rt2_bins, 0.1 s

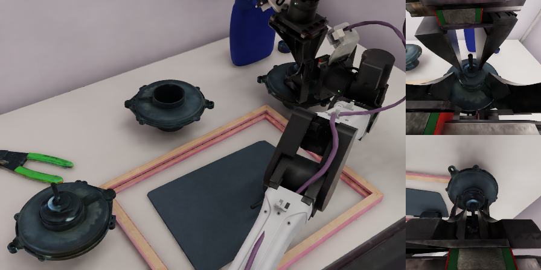R 423 -228 134, 12 2 -99, 17 -98 0, 31. L 416 -231 98, 100 0 -4, 0 -100 -2, 88. Camera -191 418 705, 62 -39 -68, -53 -85 0

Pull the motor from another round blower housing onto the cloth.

0 128 128 128 128 128 128 167 129 128 128 127 128 130 0
